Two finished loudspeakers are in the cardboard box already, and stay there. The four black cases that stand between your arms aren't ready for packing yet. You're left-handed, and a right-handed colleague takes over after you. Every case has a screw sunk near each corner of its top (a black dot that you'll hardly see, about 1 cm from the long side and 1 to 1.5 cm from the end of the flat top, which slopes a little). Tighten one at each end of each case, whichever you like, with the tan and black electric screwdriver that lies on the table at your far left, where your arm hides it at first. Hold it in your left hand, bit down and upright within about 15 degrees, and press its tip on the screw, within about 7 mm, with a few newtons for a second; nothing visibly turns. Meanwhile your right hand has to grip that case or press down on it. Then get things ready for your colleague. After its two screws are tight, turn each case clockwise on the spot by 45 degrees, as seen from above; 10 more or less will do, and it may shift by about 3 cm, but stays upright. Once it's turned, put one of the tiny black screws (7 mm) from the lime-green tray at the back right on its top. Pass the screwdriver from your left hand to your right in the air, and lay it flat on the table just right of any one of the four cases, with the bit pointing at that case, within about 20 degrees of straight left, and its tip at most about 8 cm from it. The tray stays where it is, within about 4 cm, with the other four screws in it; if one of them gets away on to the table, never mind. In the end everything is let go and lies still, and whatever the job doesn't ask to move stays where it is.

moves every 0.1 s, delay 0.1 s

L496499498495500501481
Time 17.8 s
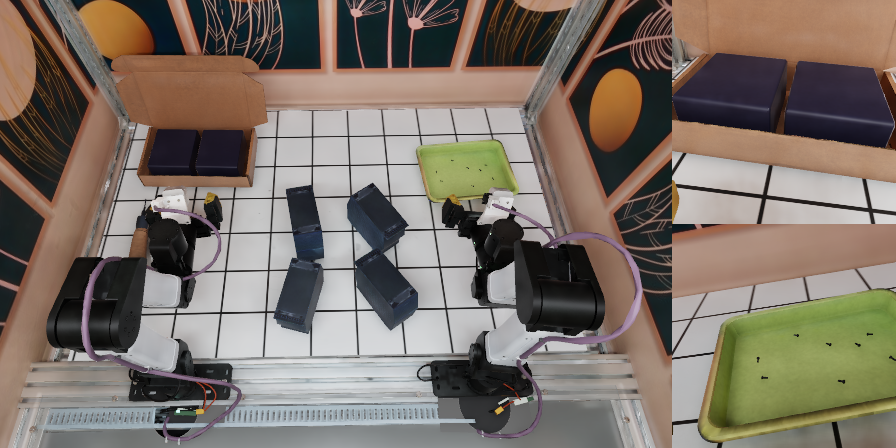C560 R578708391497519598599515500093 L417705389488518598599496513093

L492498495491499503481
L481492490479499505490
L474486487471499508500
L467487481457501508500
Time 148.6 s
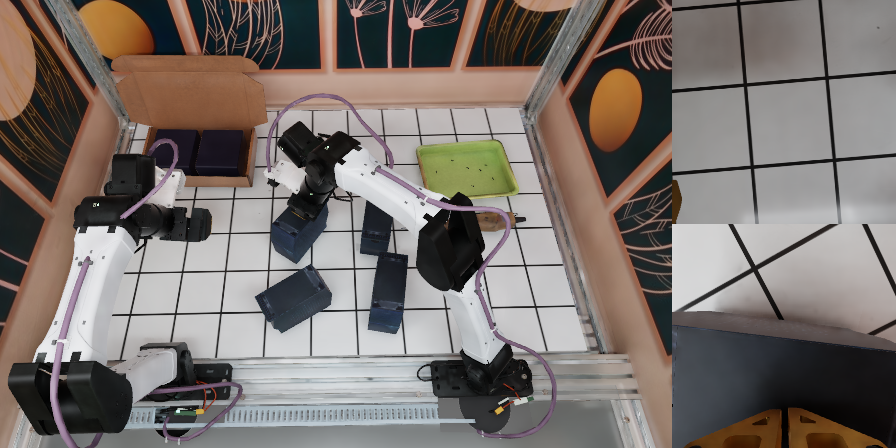C560 R482704378470594513544502590002 L423689362503589546600500493091

R492499503503502503523
R492499503503502503523
R494499502503502503516
R497500500
hold
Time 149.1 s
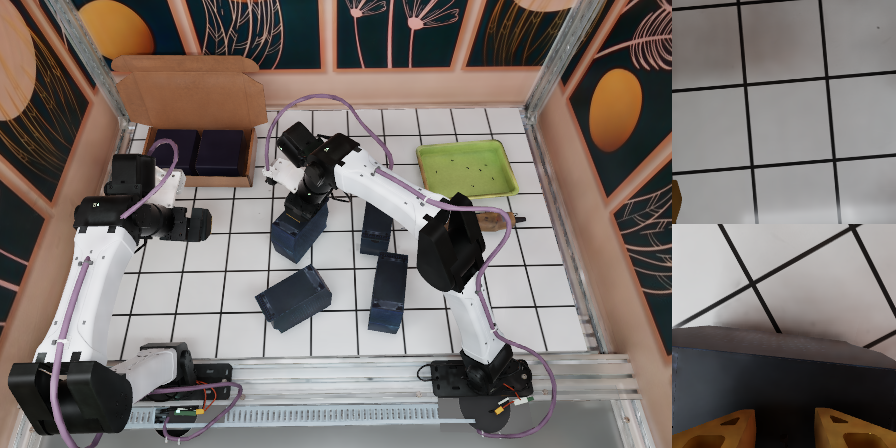C560 R480703379467593516545501589023 L423689362503589545600500493091

hold
hold
hold
R501497499
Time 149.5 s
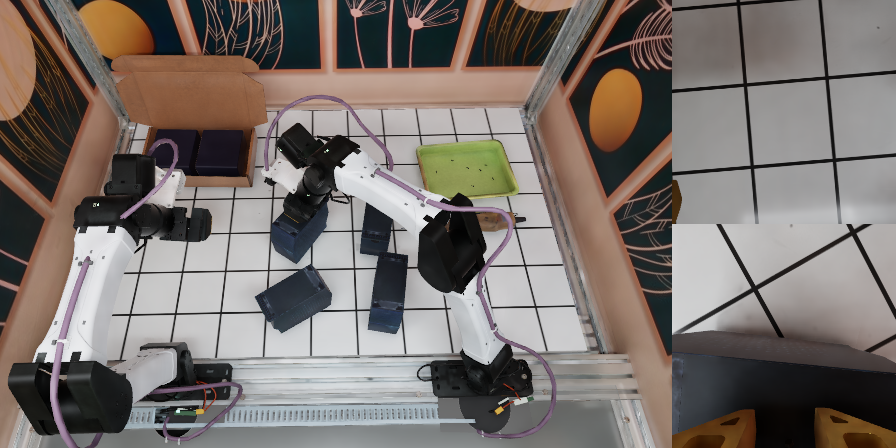C560 R479703379466593516546501589023 L423689362503589545600500493091

R501493499
R505484502
R509475506499501499500
R523468517500503499500
R537469527500504498500
R561484538499507496500
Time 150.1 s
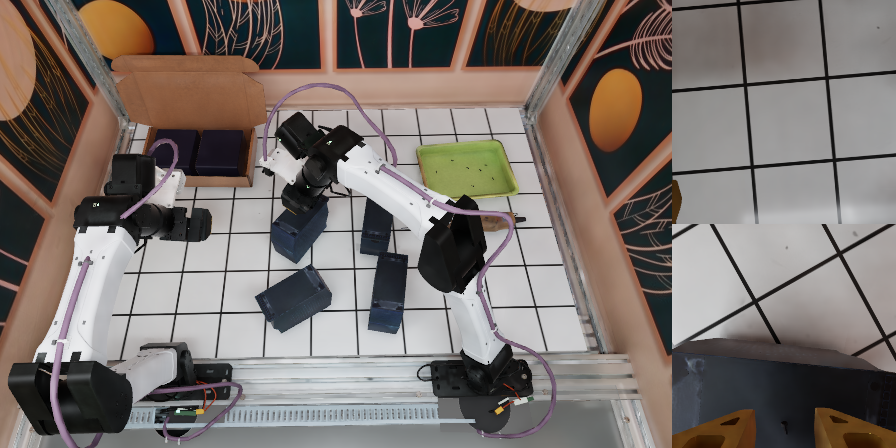C560 R479695382464591519547500588023 L423689362503589545600500493091

R576490546499508496500
R584494548501507497500
R584493545502506499500
R583492539503504500500
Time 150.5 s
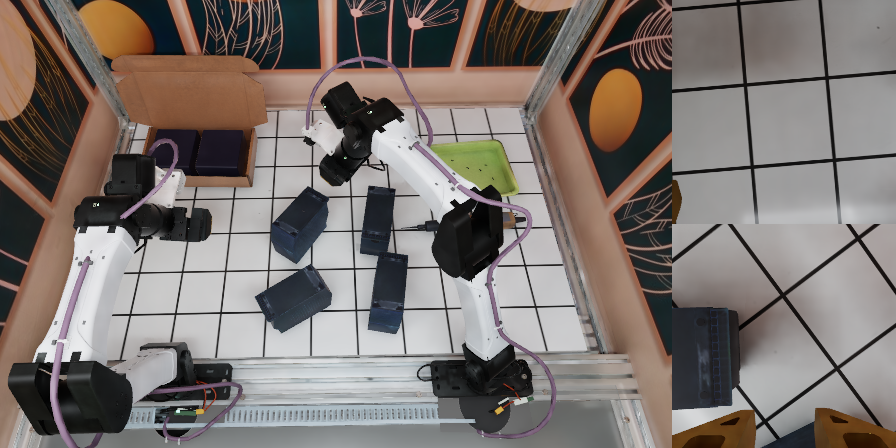C560 R503694398471592524559497581023 L423689362503589545600500493091

R579491539505503502500
R578491537506503502500
R578490538508503502500
R577492537508503502500
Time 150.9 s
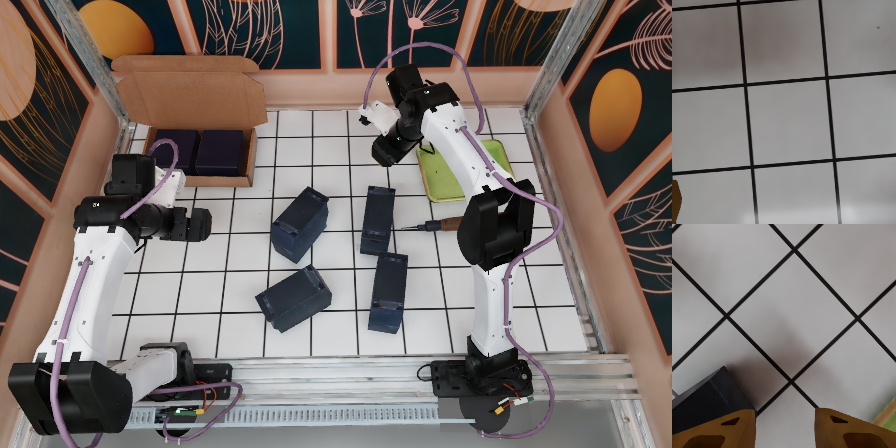C560 R531694411476592529568495573023 L423689362503589545600500493091

R577495535508502501500
R573509532504502501500
R569523531501501501500
R562545529496501501500
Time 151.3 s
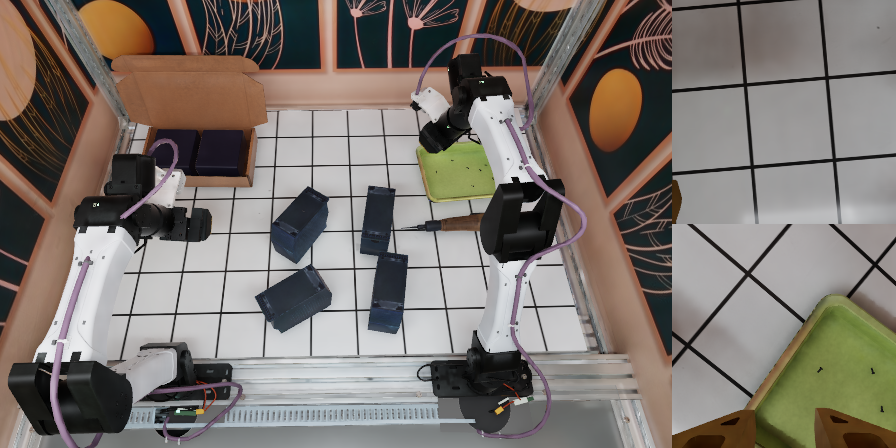C560 R557694420480591536575490566023 L423689362503589545600500493091

R558564526491501501500
R552571521489500501500
R548568518489500502500
R537556512492499503500
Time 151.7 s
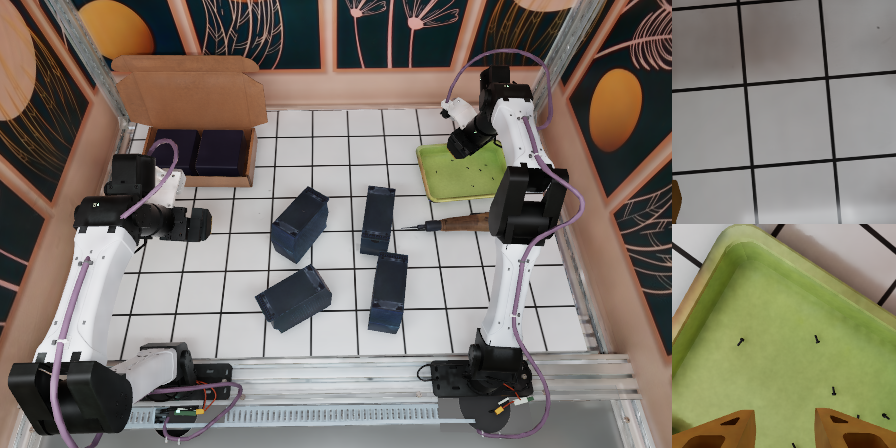C560 R577712427484594529579495561023 L423689362503589545600500493091

R528546507493499504500
R515533501495498504500
R506523501497497504500
R502516500498497504500
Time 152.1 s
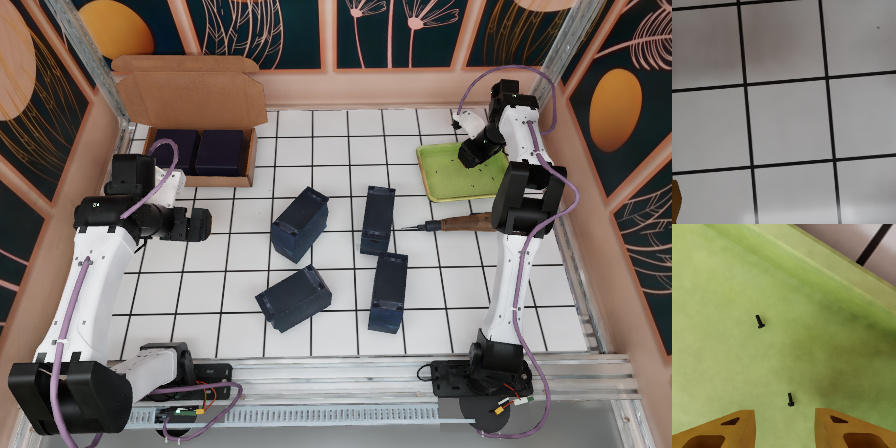C560 R586724429485596524580498560023 L423689362503589545600500493091

R501514500498497504500
R501514500498497504500
R501514500498497504500
R501514500498497504500
R501514500498497504500
R502512500498498503500
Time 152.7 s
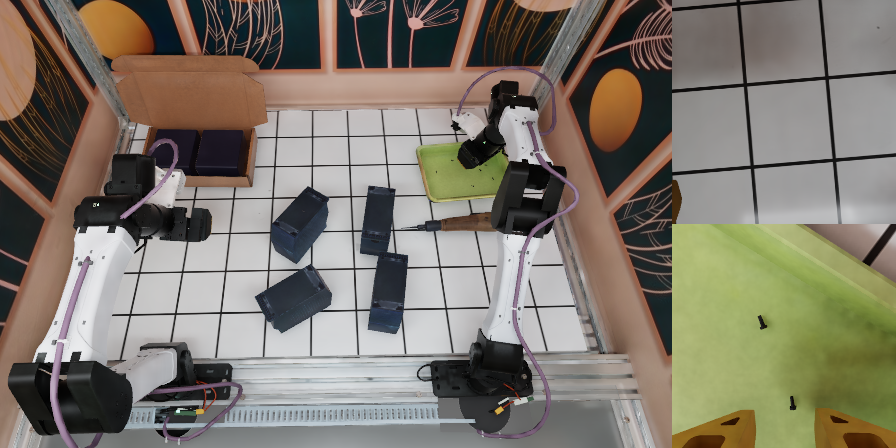C560 R585726429484596523579499561023 L423689362503589545600500493091

R503505500
R502499500
R500496500
R499498499
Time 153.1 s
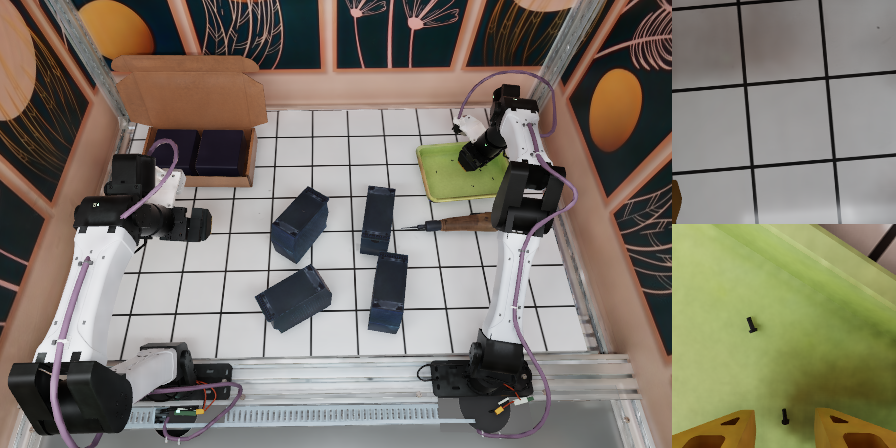C560 R586728430481596522579501562023 L423689362503589545600500493091

R499499498
R499500498
R499500497
R499500497
R499500497
R499500497
R499500498
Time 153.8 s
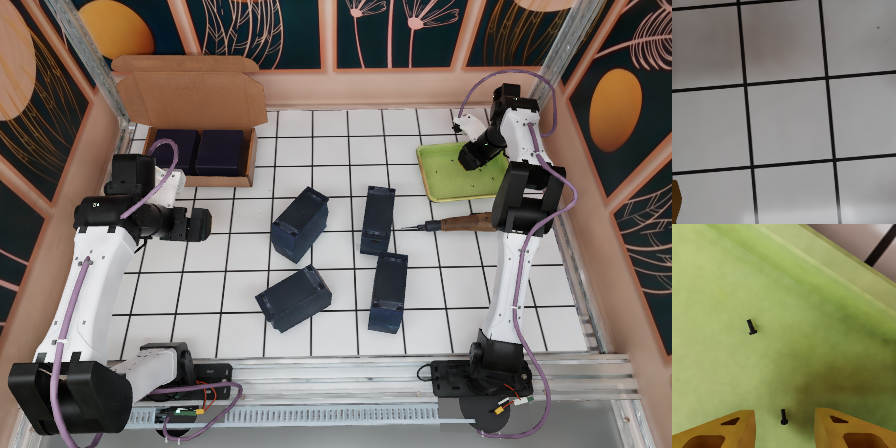C560 R586728430481596522578501562023 L423689362503589545600500493091

hold
hold
hold
hold
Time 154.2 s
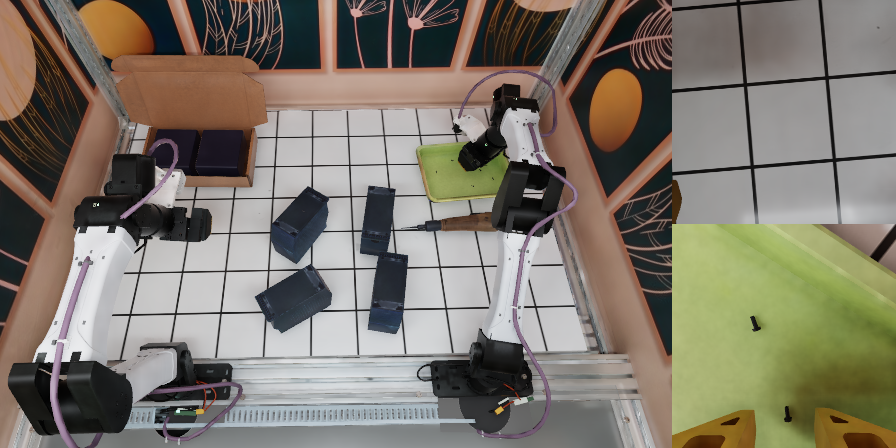C560 R586728430481596521578502562023 L423689362503589545600500493091

hold
R501501500
R500502500
R500505500
R500508500
R500513499
R500517498499500500500
R501517498499501500500
R502515501500501499500
R501516500499501499500
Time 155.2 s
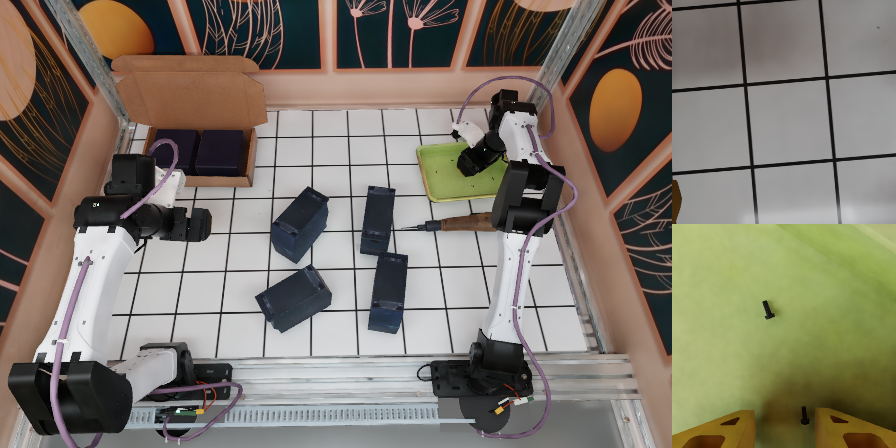C560 R586731427480596518578504562023 L423689362503589545600500493091

R501517499
R502517499
R503517499
R502517499
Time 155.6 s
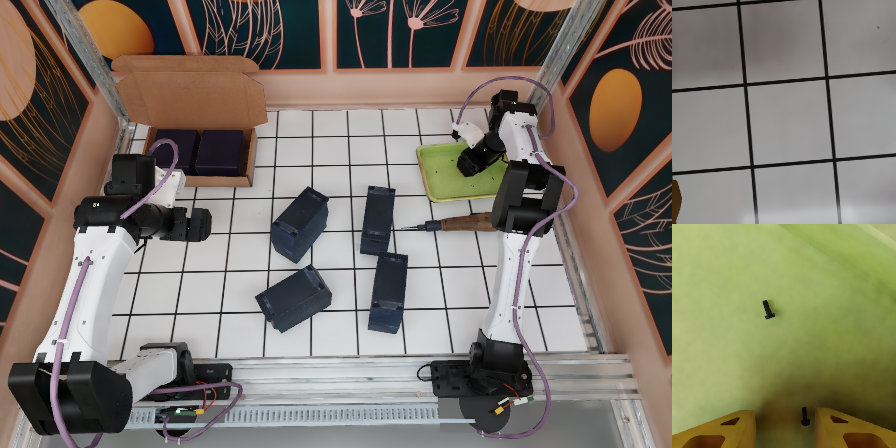C560 R586731427480596518578504562023 L423689362503589545600500493091

R502517499
R502517499498501499477
R502517499498501499477
R502517498498501499492
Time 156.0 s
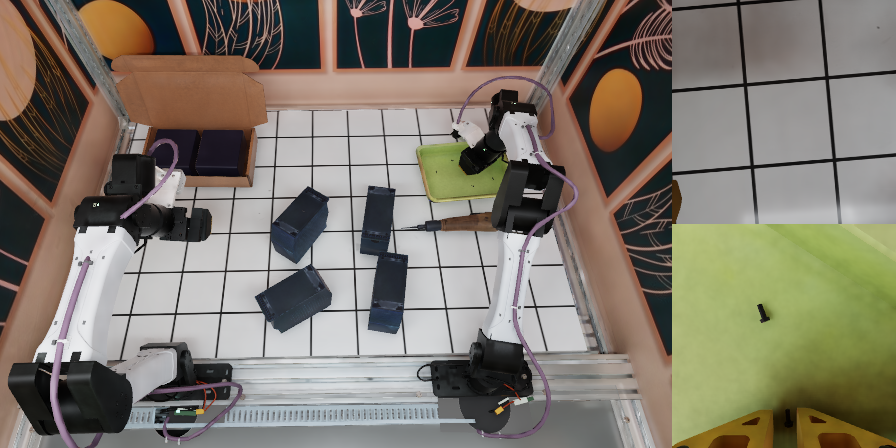C560 R586731428481596519578504562005 L423689362503589545600500493091

R501516497
R501516497
R502516497
R502516497
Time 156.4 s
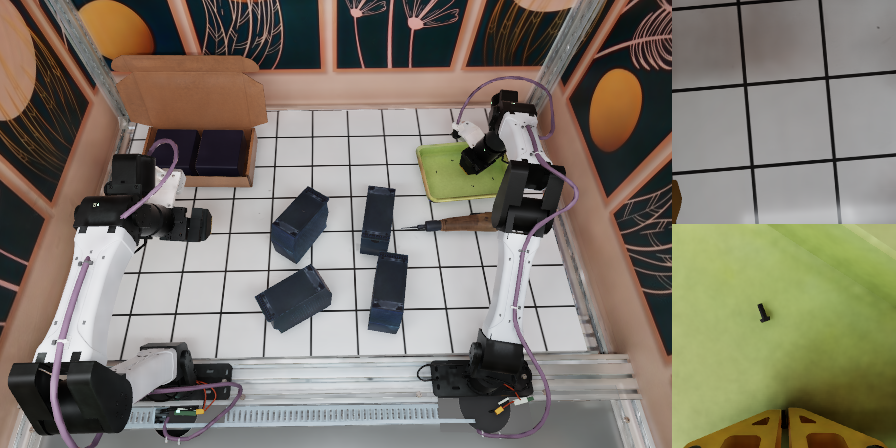C560 R586732428481596519578504562002 L423689362503589545600500493091

R502516497
R502516497
R502516497
R502512498
R501509499
R501498501499501499499
R502488503500501499499
R498470504505501499499
R493453503509501499499
R480434496512501499499
R467412493517500499499
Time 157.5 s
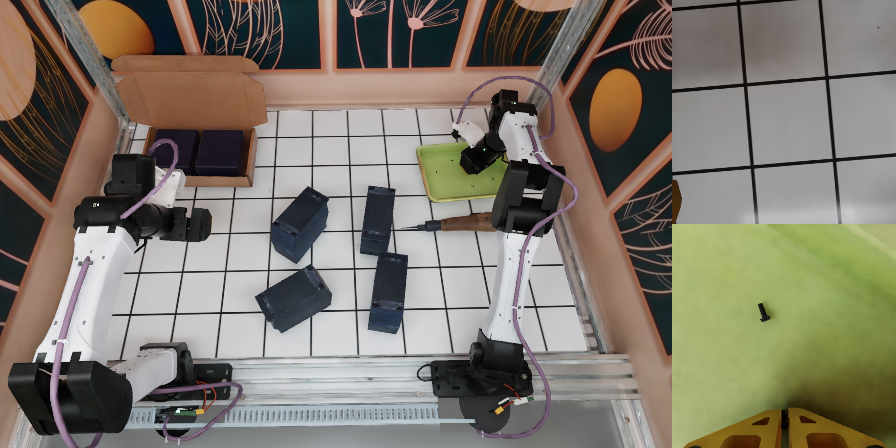C560 R585731427480596518579504561002 L423689362503589545600500493091

R452396491518500499499
R444393490517500500499
R439408482512501500499
R439426470505502501499
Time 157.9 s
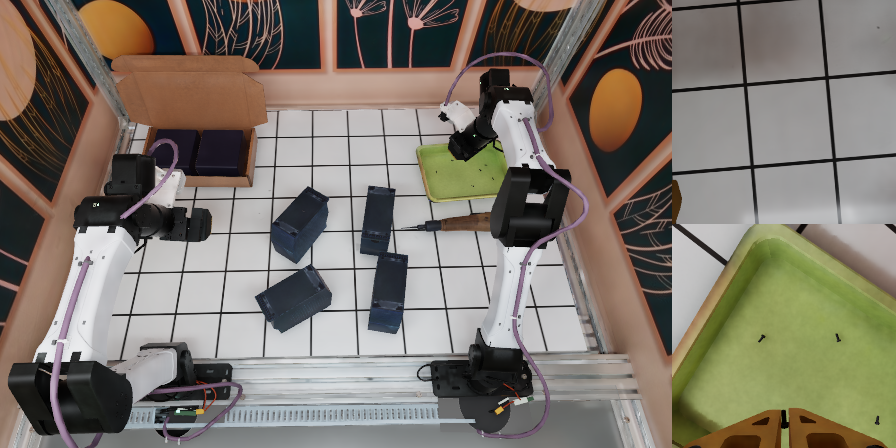C560 R570707423479593530577497564002 L423689362503589545600500493091

R437443458500504501499
R436452451498504501499
R434463443497505500499
R434472438496505500499
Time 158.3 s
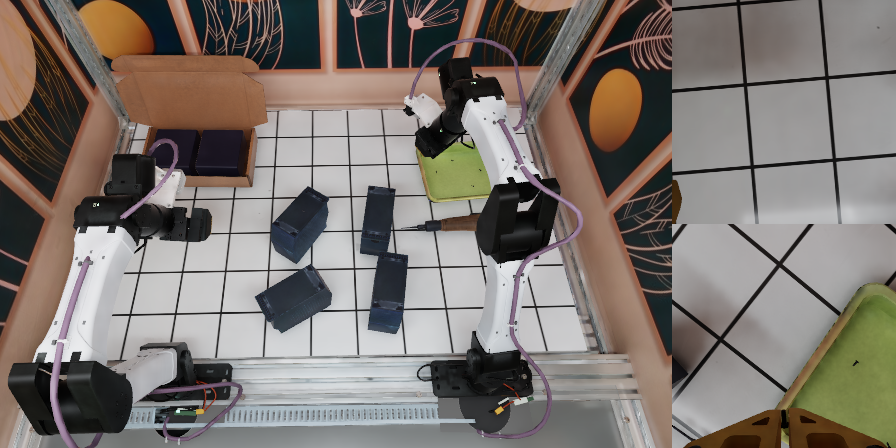C560 R547694413478593528576499566002 L423689362503589545600500493091

R436479435496506499499
R439480436497507499499
R443479435499508498499
R446478434500508498499
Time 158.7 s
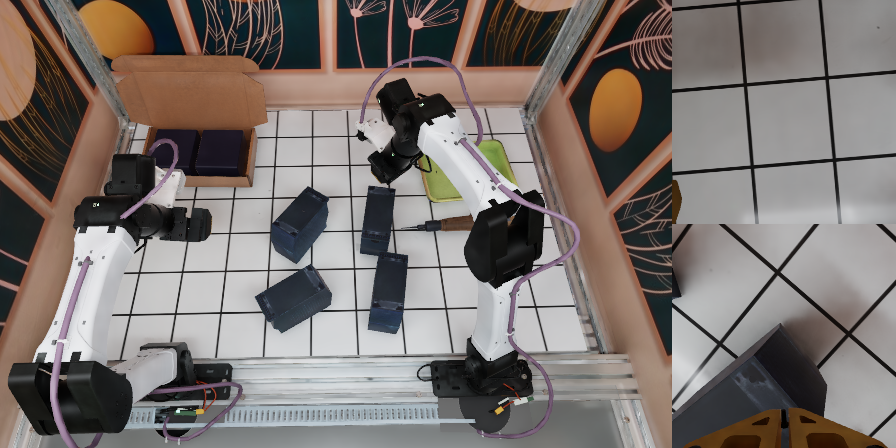C560 R522693392478596519574503567002 L423689362503589545600500493091

R449478432501508499499
R452478431501509499499
R456480429502509499499
R459480428503509499499
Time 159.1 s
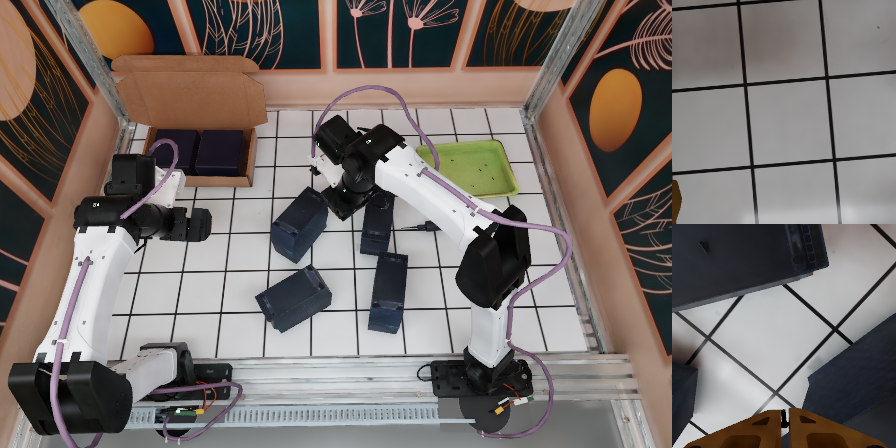C560 R501693369481597516574504567002 L423689362503589545600500493091

R463481428503509499499
R467481430504509500499
R475483443505510500499
R480484456505510501499
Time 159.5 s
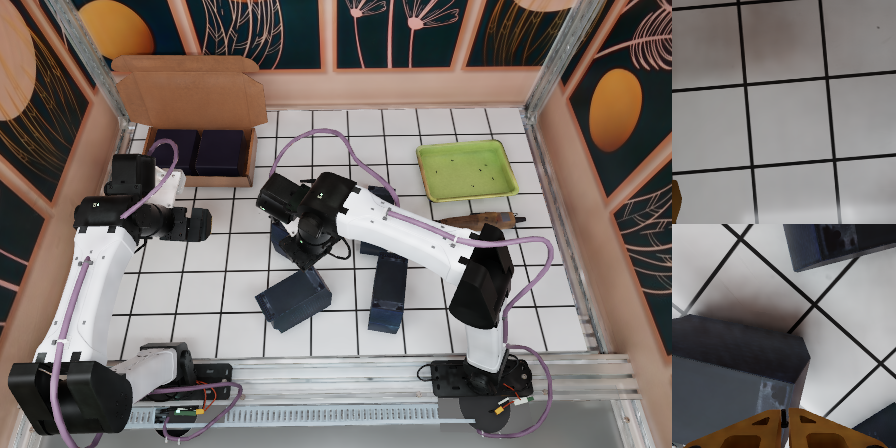C560 R486693346484598514573502568002 L423689362503589545600500493091

R489487477505509502499
R495492491505508501499
R500493501505507500499
R501493504505505500499
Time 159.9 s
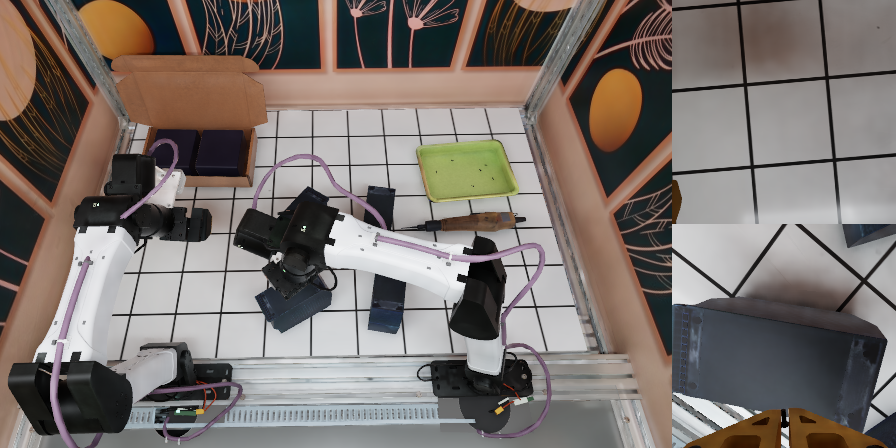C560 R480692333484597516577502564002 L423689362503589545600500493091

R501493504504503500499
R501492503504502500499
R501492503504502500499
R501492503504501500499
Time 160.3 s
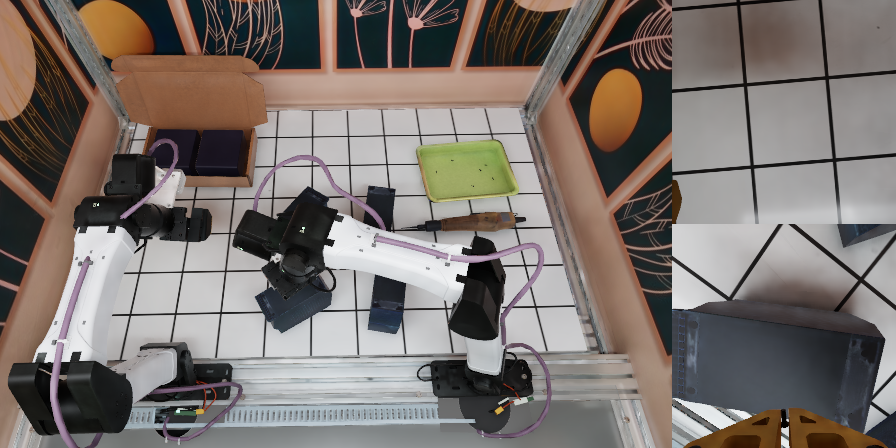C560 R480692333484597517578501562002 L423689362503589545600500493091

R501493502503501500499
R500493502
R500494501
R500497501
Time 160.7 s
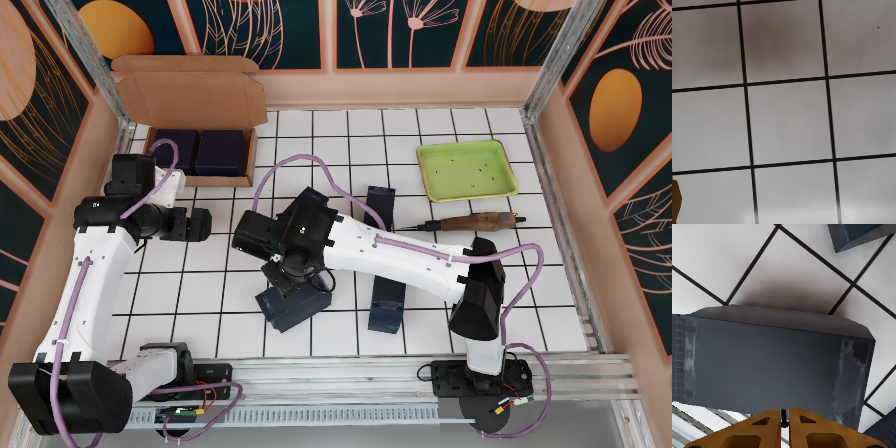C560 R480691334485597520579500561002 L423689362503589545600500493091

R501500500
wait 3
R498503499
R496507498
R493515498
R490522498
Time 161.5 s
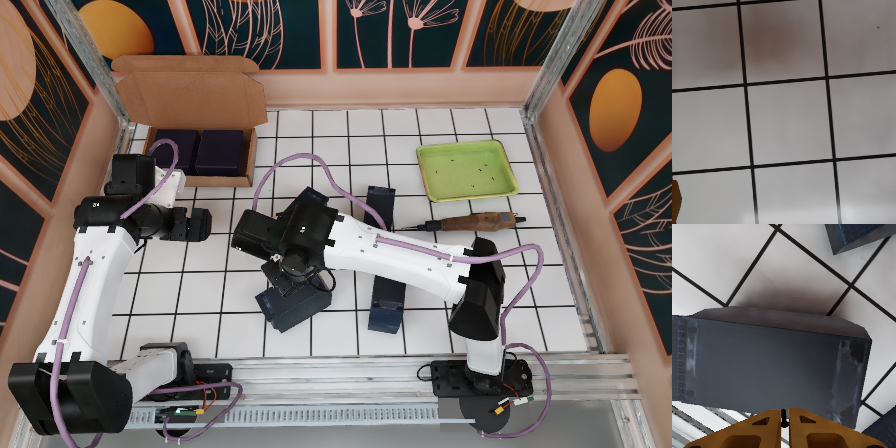C560 R480690334485597521579499561002 L423689362503589545600500493091

R490529498
R487532500
R487527501
R488523502501500504499
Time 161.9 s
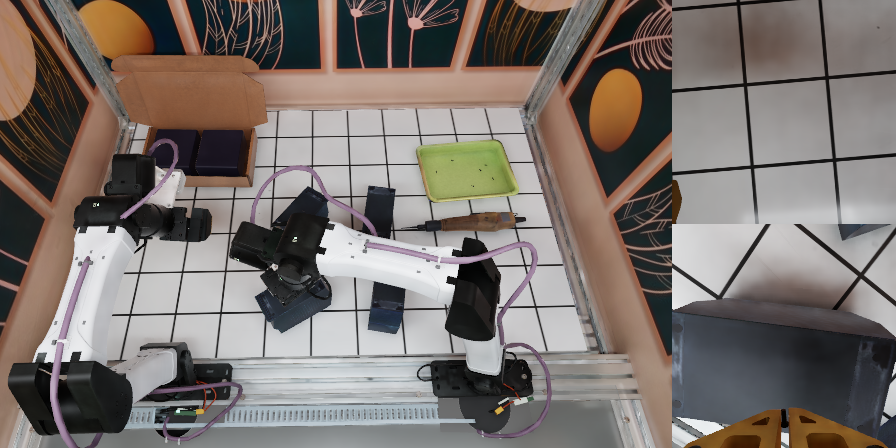C560 R480697332488597519579497562002 L423689362503589545600500493091

R490517503502500504499
R491514502501500504499
R491509503501500504499
R492507502501500504499
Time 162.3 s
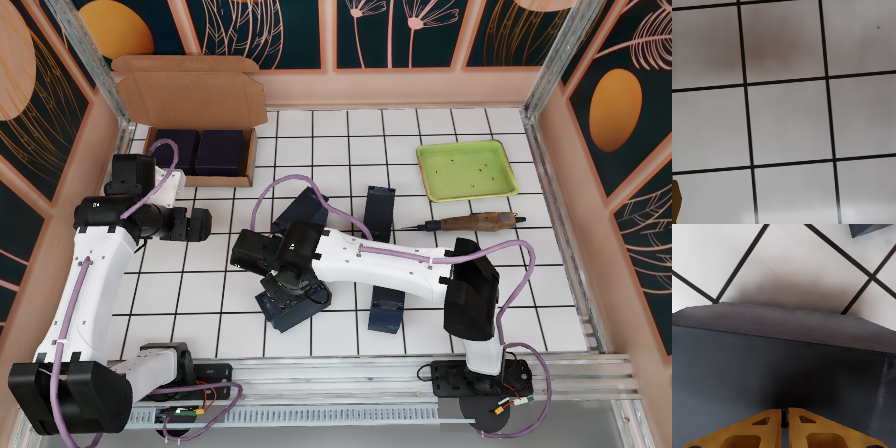C560 R479702332488597519579497562002 L423689362503589545600500493091

R493506502501500503499
R495506501
R495505501501500503523
R495506501501500503523
